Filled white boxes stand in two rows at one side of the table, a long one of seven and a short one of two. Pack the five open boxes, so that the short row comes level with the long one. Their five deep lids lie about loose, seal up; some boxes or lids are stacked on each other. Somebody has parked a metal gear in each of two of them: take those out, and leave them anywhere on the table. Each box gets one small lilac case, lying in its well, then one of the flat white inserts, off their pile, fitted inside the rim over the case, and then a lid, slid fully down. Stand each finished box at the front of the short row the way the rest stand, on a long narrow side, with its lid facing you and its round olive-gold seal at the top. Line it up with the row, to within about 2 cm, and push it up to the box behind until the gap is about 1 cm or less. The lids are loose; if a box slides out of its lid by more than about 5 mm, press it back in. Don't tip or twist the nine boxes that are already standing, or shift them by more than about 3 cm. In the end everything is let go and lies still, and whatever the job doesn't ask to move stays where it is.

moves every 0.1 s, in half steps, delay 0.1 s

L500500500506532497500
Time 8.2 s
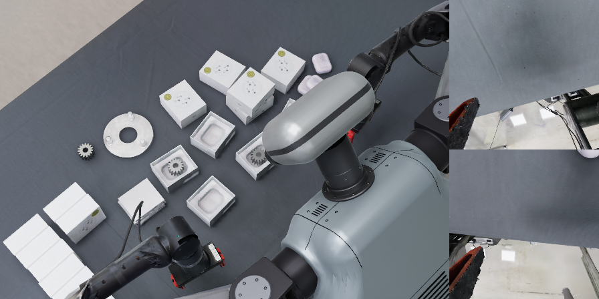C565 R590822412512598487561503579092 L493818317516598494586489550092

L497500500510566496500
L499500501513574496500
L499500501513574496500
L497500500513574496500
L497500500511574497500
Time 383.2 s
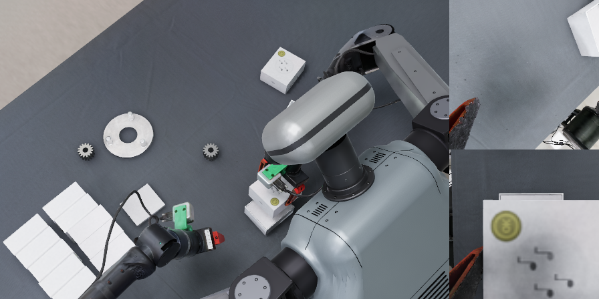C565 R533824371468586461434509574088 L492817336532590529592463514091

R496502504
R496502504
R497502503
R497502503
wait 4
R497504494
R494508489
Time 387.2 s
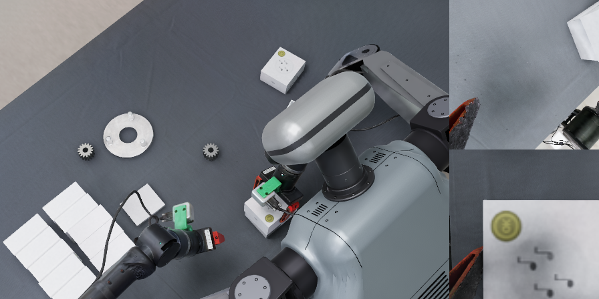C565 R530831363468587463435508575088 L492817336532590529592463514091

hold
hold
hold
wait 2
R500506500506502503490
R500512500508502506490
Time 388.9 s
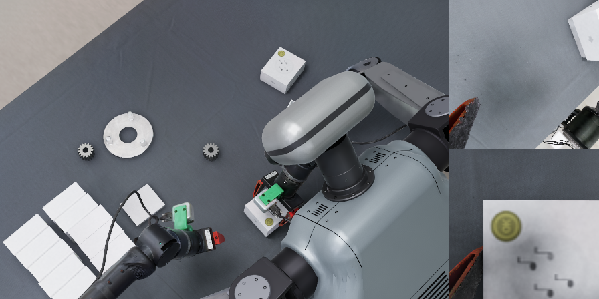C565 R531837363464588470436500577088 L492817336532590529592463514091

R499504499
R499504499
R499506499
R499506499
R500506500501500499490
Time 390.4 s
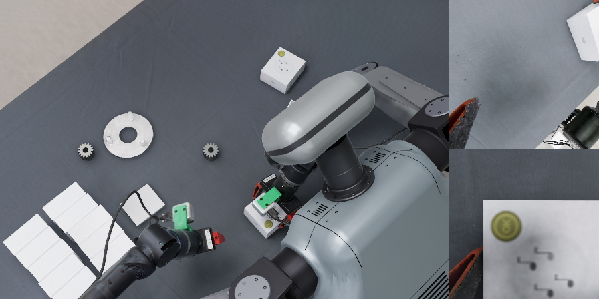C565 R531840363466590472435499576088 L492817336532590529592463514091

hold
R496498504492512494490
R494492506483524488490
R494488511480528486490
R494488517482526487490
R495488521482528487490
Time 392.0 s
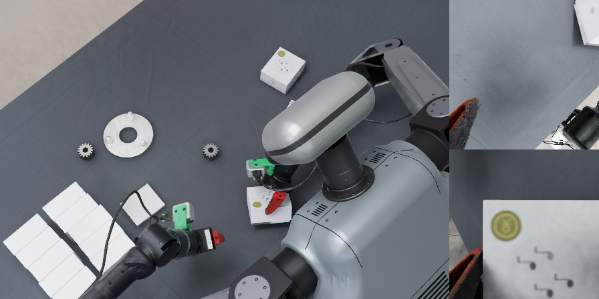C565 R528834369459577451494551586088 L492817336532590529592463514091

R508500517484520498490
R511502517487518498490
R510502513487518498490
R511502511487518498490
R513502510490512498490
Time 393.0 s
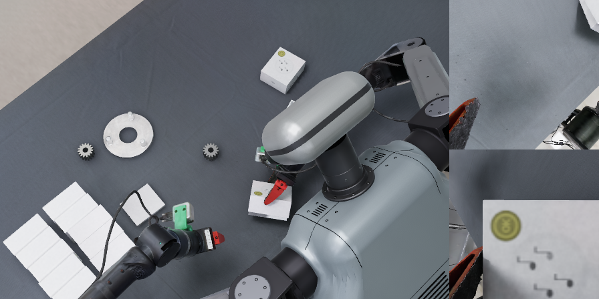C565 R530834373445565448513569572088 L492817336532590529592463514091

R510504507494510500490
R511502506494510500490
R511502506494508500490
R511502506494508500490
R510502507493510501490
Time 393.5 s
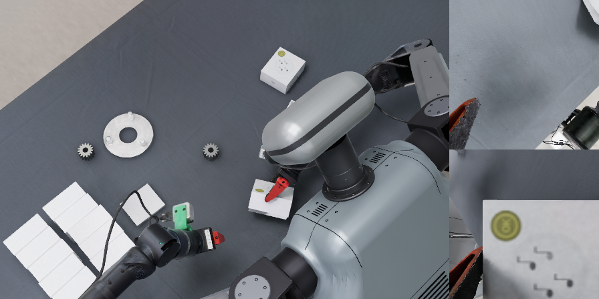C565 R531834374440561448517573566088 L492817336532590529592463514091

R510502507493510501490
R511502506493510498490
R510500504494508500490
R508502503
R508502503
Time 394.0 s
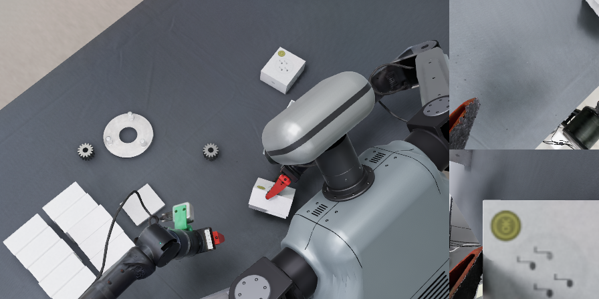C565 R532834375436558449520576561088 L492817336532590529592463514091

R507502502
R506502503
R504502501
R504502501
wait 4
L503504503497496500500
L506508506497494500500
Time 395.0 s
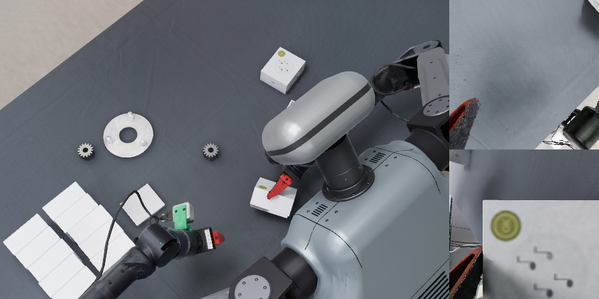C565 R533834375436558449521576561088 L492817336532590528591463516091

L510514510496492501500
L515518513496488501500
L521518519497488500500
L527518522497486500500
L529518524499482501500
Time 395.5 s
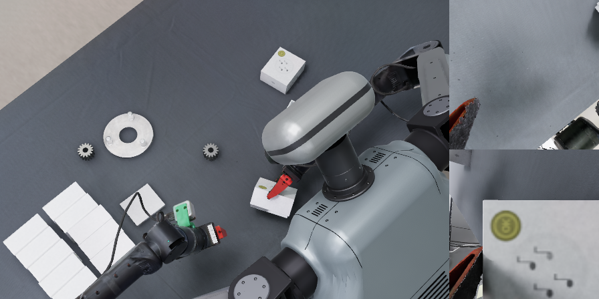C565 R533834375436558450521576561088 L494821340527592529588464530091

L536518529501480499500
L542516532501478496500
L543512536503474494500
L548508540507474493500
L550504540507472490500
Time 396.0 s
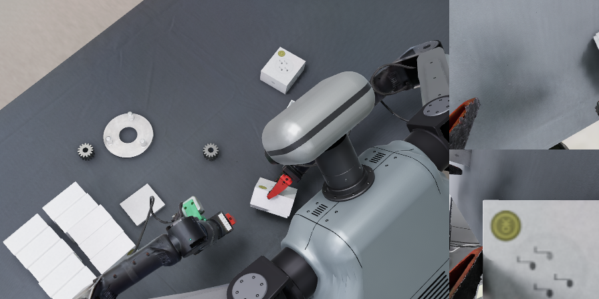C565 R533834375436558450521576561088 L502825348521590537577461551091

L553502540507472487500
L555496542511472486500
L555494539512470483500
L555490536510470482500
L552486536510472482500
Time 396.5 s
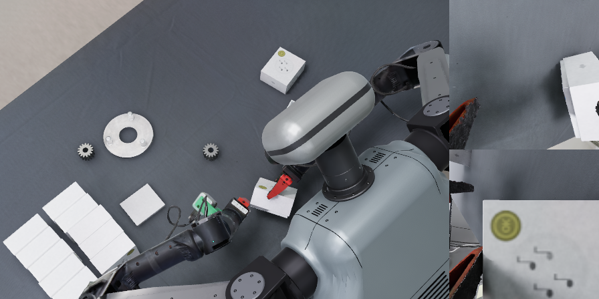C565 R533834375436558450521576561088 L513824357519585549552449568091

L549484533510476482500
L543484527510478482500
L538484525509480483500
L532486519506484486500
L525488514506490489500
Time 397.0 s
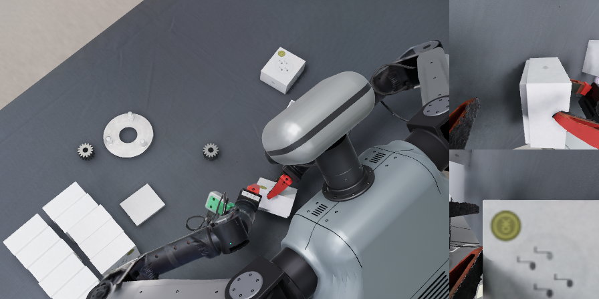C565 R533834375436558450521576561088 L521821364519578559529438573091

L518492507504494493500
L510496502
L506496500
hold
hold
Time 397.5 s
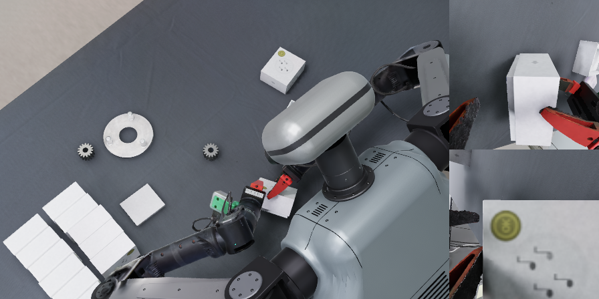C565 R533834375436558450521576561088 L523820365520576561525436572091

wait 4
L507520518
L516562548
L521576555
L514546531
L506512511
L499500504
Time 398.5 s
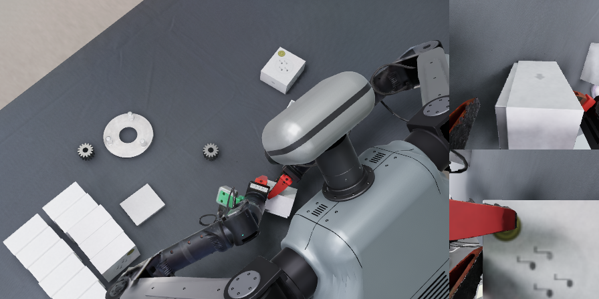C565 R533834375436558450521576561088 L527831372520577561524436573091

hold
hold
hold
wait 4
L500500500499500499460
L500500500499500499460
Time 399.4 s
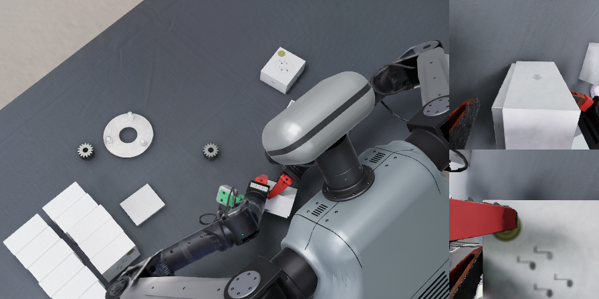C565 R533834375436558450521576561088 L527830373521576561524435572078

L500502500500500500460
L501502499500500500460
R497496500 L501498501500500500460
R497496497 L500498500500500500460
R497496497 L503500500500500500460
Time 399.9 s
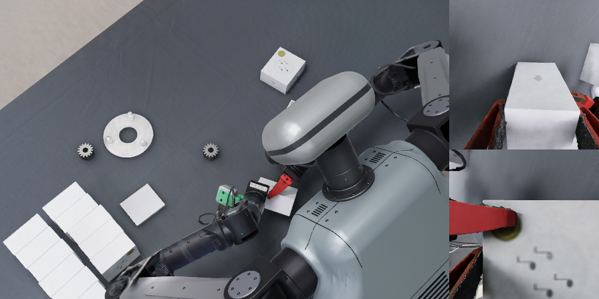C565 R533834375436559450522576561088 L526831373521577561524436573046

R497498500 L501500499500500500460
hold
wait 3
R500500500500500500514
R500500500500500500506
R500500500500500500505
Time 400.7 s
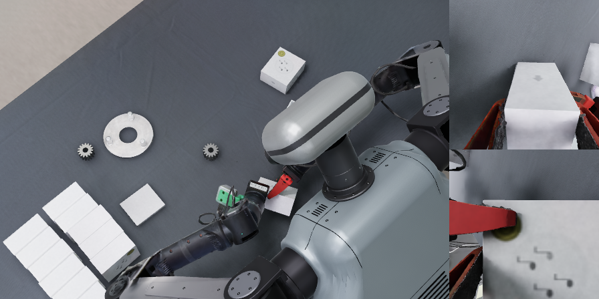C565 R533834375436559450522576561091 L526831373520577561524436573046

hold
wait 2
R508492506
R514486511
R517486514
R515484519
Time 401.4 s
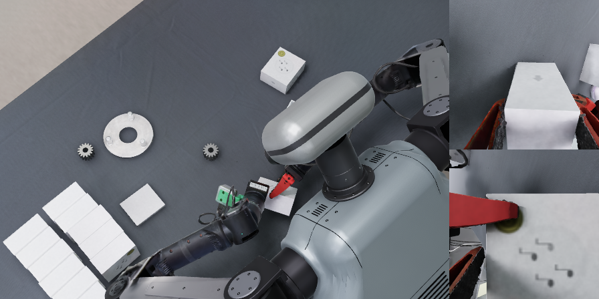C565 R535833376437559450522576561091 L526831373520577561524436573046

R518480519
R517482517
R514486517 L499492493
R511488514 L496484484
R513486513 L493478479
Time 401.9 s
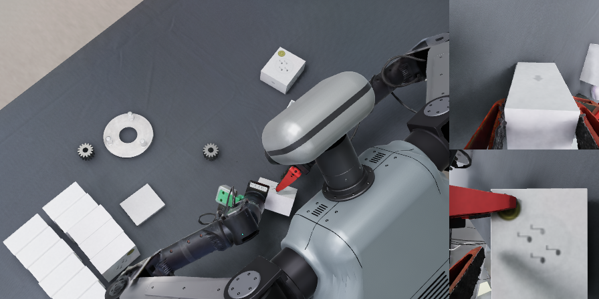C565 R538830379437559450522576561091 L527829372521576561525436572046

R513486513 L488476479
R513486513 L489478480
R508488511 L493484484
R507490510 L495484486
R508490509 L492484486
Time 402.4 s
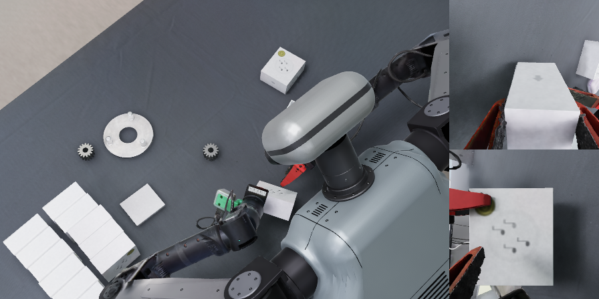C565 R541828381437559450522576561091 L525825368521576561525436572046

R508490509 L492484486
R508490509 L493486487
R506490509 L493488487
R506490506 L494488489
R506492506 L493490490
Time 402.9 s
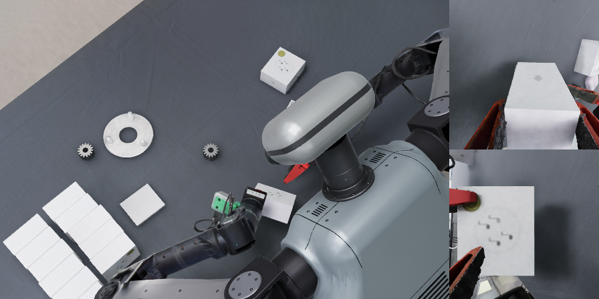C565 R543826383437559450522576561091 L524822365521576561525436572046

R506492506 L494490491
R503492506 L494492491
R503494506 L496492493
R503494503 L496492493
R503494503 L497492494
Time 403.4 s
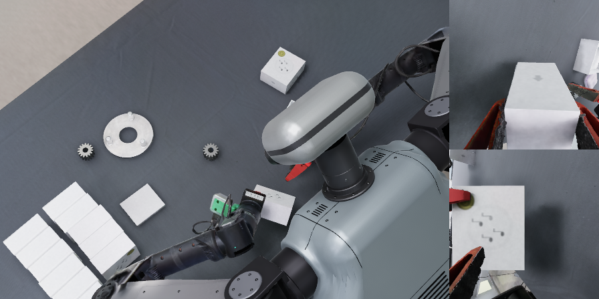C565 R544825384437559450522576561091 L523820363520576561525436572046

R501494501 L497494494
R501496501 L497494497
R500496500 L497494497
L497494500
L497494500
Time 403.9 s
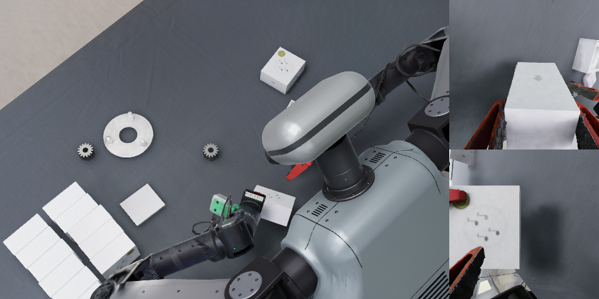C565 R544825384437559450522576561091 L523819362521576561525436572046

L499492499
L499492499
L500492500
L500492500
L501492499
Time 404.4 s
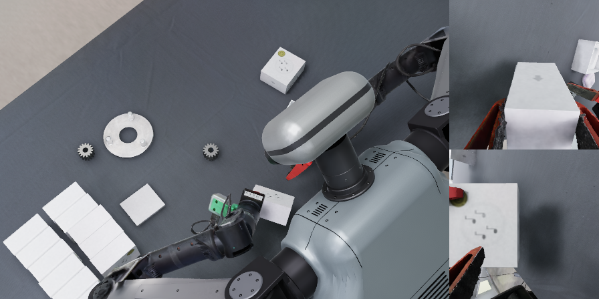C565 R544824384436559450522576561091 L522818362520577561524436573046

L503492500
L501492501
L501492501
L501494499508532526490
L503496500518564550490
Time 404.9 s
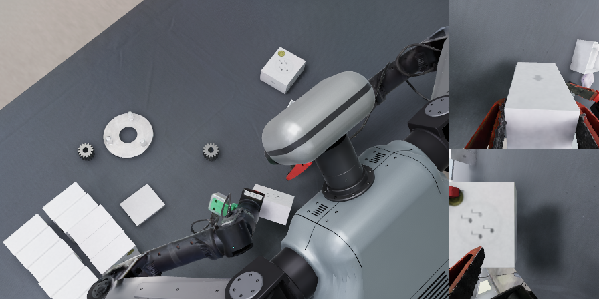C565 R544824384436559450522576561091 L522817362520577561536437568046

L503496500519574557490
L504498499519574557490
L504498499519574557490
L504498499519574557490
L503498500519574557490
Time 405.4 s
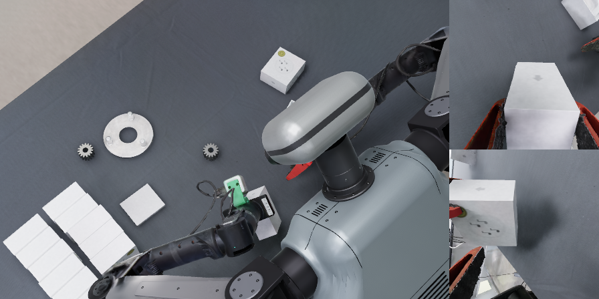C565 R544824384436559450522576561091 L522817362520577561594468510046

L503498500519574557490
L503498500519572557490
L503498500519572557490
L503498500511542531490
L501498501504510507490
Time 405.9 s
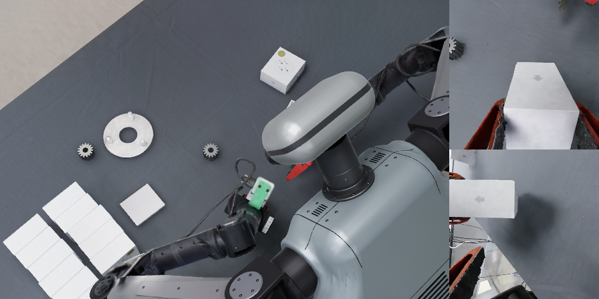C565 R544824384436559450522576561091 L523817362521577560586515451046

hold
hold
hold
hold
L492488497497502503490
L473466493491506508490
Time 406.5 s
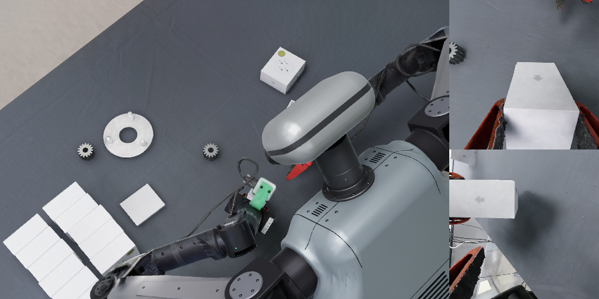C565 R544824384436559450522576561091 L523816362521577560586515451046

L453446490488506517490
L455452491491504517490
L479478493497502508490
L496496496
L500502497
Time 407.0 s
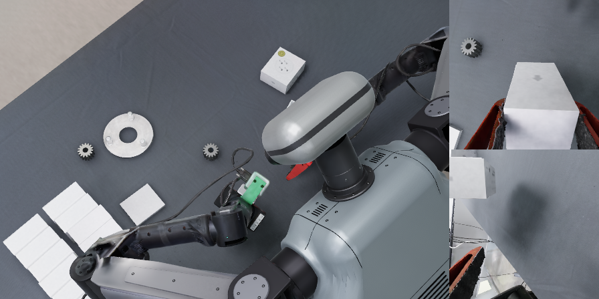C565 R544824384436559450522576561091 L516808360516582555582520446046

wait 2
L492506497497500503490
L473516493491502508490
L445530487484502515490
L417540481479502521490
L394544472474502525490
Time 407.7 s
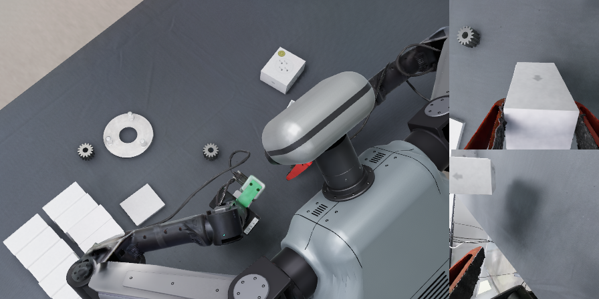C565 R544824384436559450522576561091 L508813358510588547578522441046

L380544457469500525490
L373542445464500521490
L372536435464500515490
L375528426465498509490
L382520422467496504490
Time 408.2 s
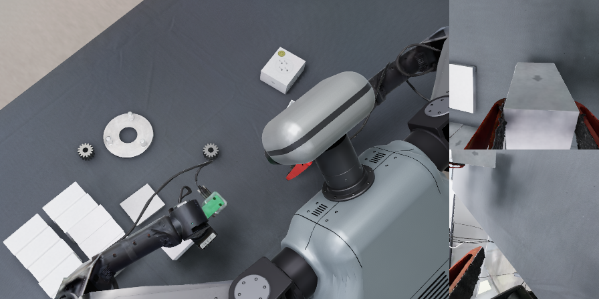C565 R544824384436559450522576561091 L481823344498598519570515430046

L395512424472496500490
L412506427477494497490
L430500437484494496490
L448498453489494494490
L466498468493494496490
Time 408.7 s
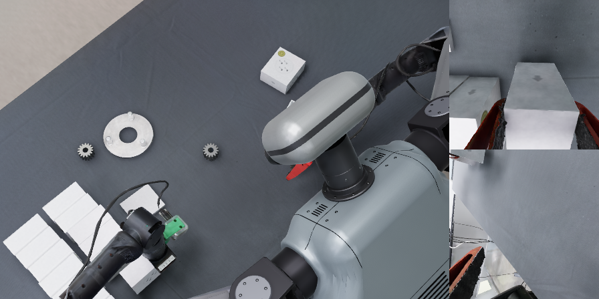C565 R544824384436559450522576561091 L462825328500600501570501428046

L485498487
L494498497
L496498501
L497498500
hold
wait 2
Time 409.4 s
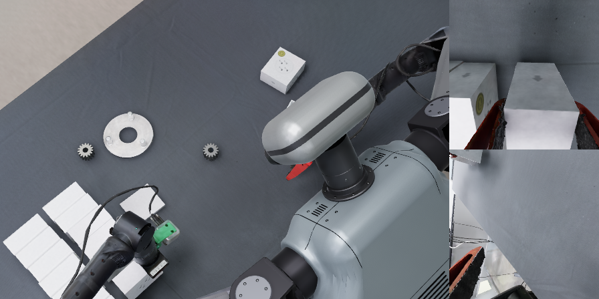C565 R544824384436559450522576561091 L460825327501600500571499429046

hold
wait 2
L494508503
L489516506501500501490
L489524506501498504490
L490526507
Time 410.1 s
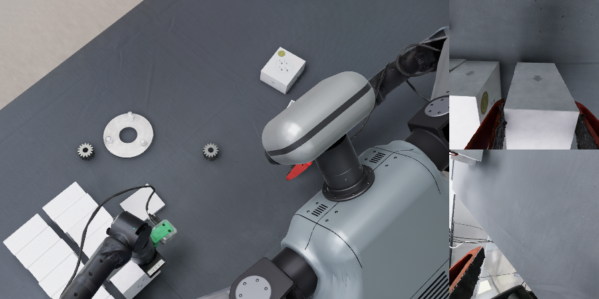C565 R544824384436559450522576561091 L458826327500600501572500430046

L496518504
L499512504
L503510503
L503510503
L503508503500502500514
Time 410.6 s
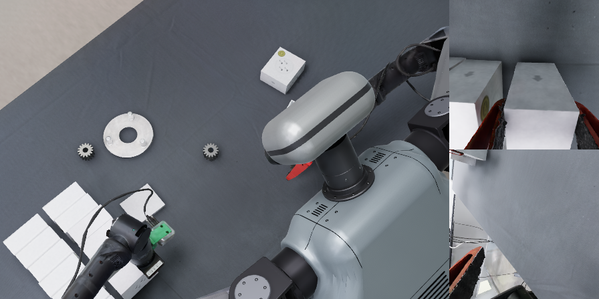C565 R544824384436559450522576561091 L457829328500600500572501431046

L501504501500502500508
L501502501500500500506
L503502503
L501504501
hold
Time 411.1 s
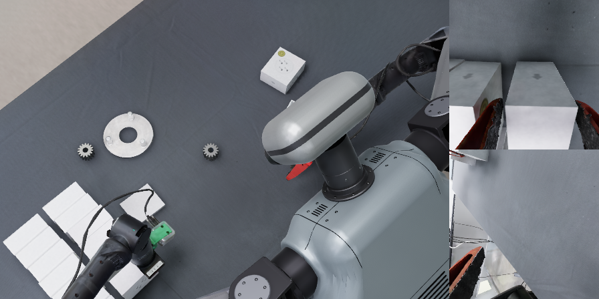C565 R544824384436559450522576561091 L457830328499600500572501430054

L501490501
L501476501
L501468501
L503468497
L501468496
L500468494
L500472494
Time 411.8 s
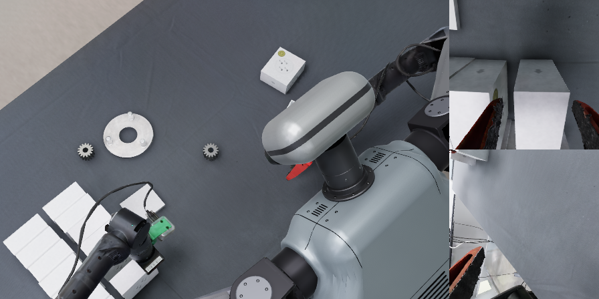C565 R544824384436559450522576561091 L457822329500600501572501430054

L500474494
L497484483504500504500
L495492472510500510500
L492498463511500511500
L496500462510498510500
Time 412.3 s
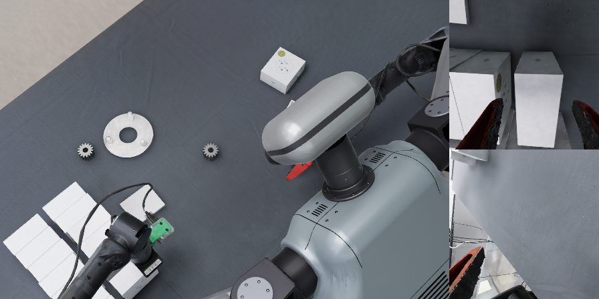C565 R544824384436559450522576561091 L456819325494600506571509430054

L498500472507498507500
L498500472507500507500
L495500472510500510500
L496498462511498511500
L496498462511498511500
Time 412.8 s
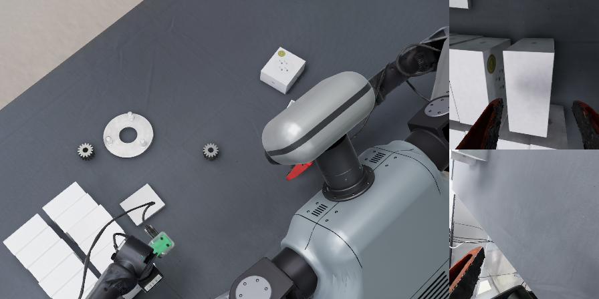C565 R544824384436559450522576561091 L455819320486598515570521431054

L498498469507500507500
L506504475503500503460
L517506478500500500460
L524508476499500499461
L523508478500498500480
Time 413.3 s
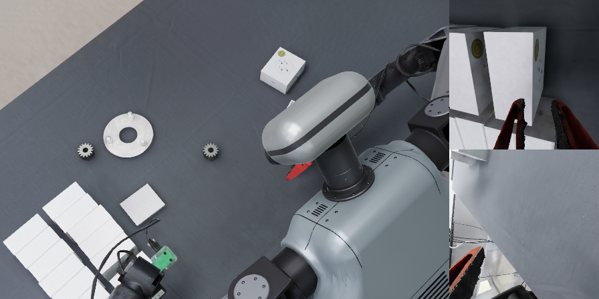C565 R544824384436559450522576561091 L457820314483597518569525432005

L516506482
L509514489
L503522494
L504530496
L501526499
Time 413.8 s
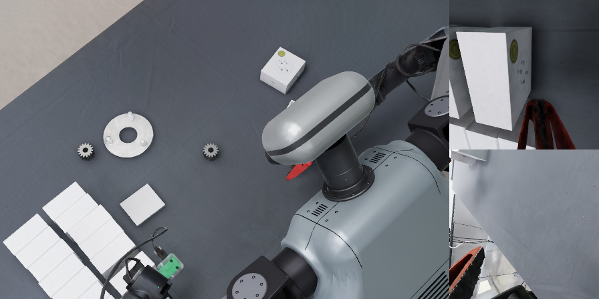C565 R544824384436559450522576561091 L459824311482597518569525432000

L501526501
L499528504
L497530503
L497530506
L499530504
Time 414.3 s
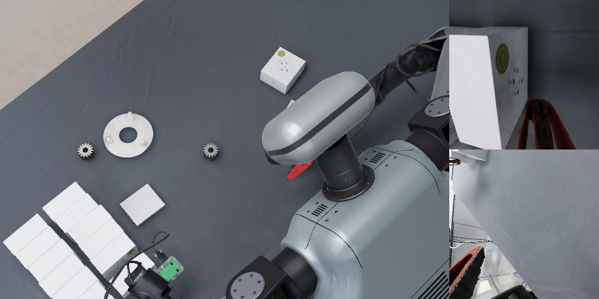C565 R544824384436559450522576561091 L459831312482597518569525432000

L499532504
L499528504
L497528506
L496528507
L496530507
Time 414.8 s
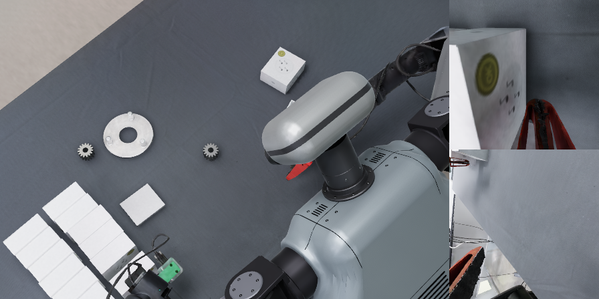C565 R544824384436559450522576561091 L458838313482597518569525432000

L496530507
L497520506
L491508511
L484502518
L480500522
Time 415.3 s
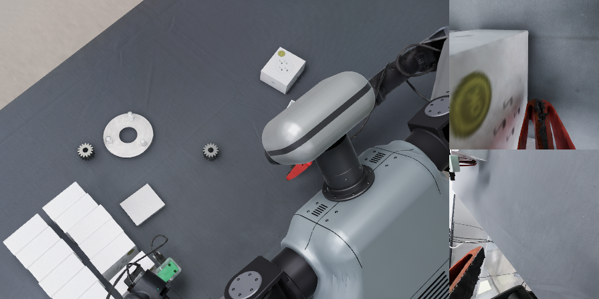C565 R544824384436559450522576561091 L455842314482597518570525433000

L481500524
L480500522
L480498522
L487498515
L493498510
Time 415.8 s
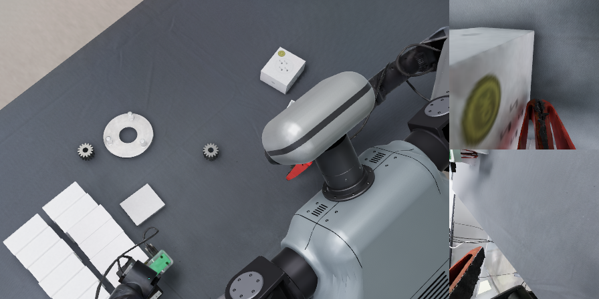C565 R544824384436559450522576561091 L452843318483597517570524433000

L494498508
L494498508
L503492500
L511486492
L516484485
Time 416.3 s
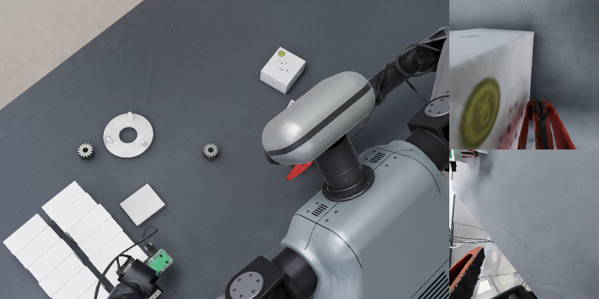C565 R544824384436559450522576561091 L453842319483597519569525432000

L512488483
L506482486
L503474492
L502468493
L502468493
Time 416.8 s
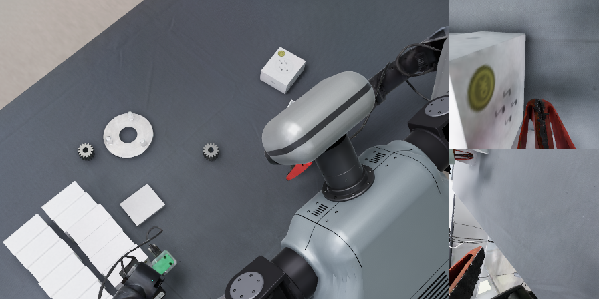C565 R544824384436559450522576561091 L454837317483597519569526432000

L502468493
L502466493
L502466493
L502478493
L500480494
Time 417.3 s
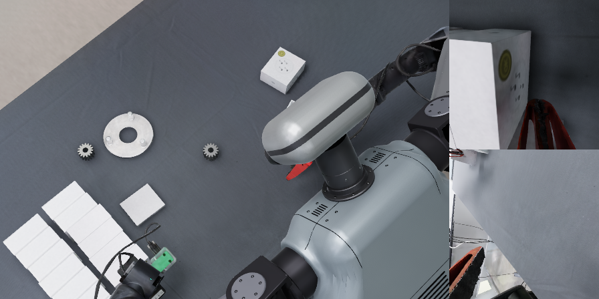C565 R544824384436559450522576561091 L454830317483597519569526433000

L501474496
L499468499
L499468499
L497468497
L499468496
